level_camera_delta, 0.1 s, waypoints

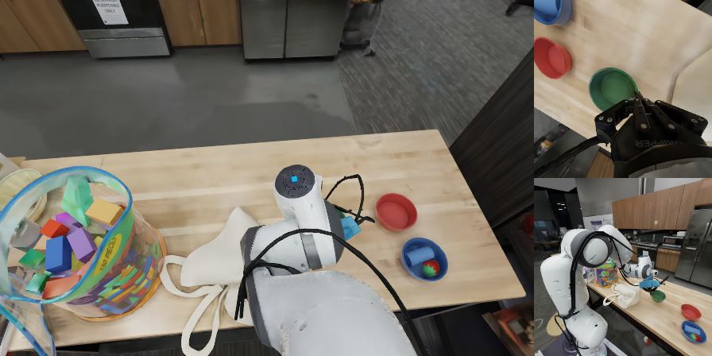R 110 741 292, 20 97 12, -83 23 -50, 3. Camera 826, 0 85 53, 100 0 0

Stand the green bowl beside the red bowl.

R558480566501499500497
